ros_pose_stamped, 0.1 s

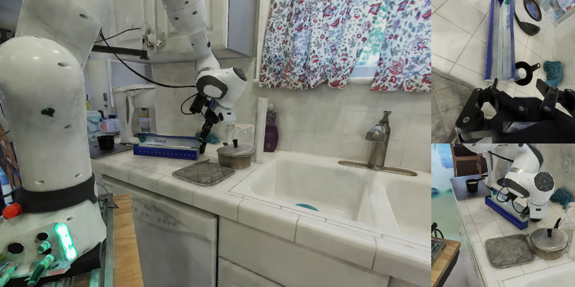R 420 -460 111, 63 18 -75, 71 -53 47, 86. Camera -483 -111 306, 88 -41 -24, -42 -91 2
pose: {position: {x: 0.4201, y: -0.4602, z: 0.1110}, orientation: {x: 0.806, y: 0.476, z: 0.340, w: 0.091}}
gripper: {position: 0.0865}

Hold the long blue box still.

pose: {position: {x: 0.3995, y: -0.4642, z: 0.0903}, orientation: {x: 0.843, y: 0.446, z: 0.300, w: -0.031}}
gripper: {position: 0.0742}
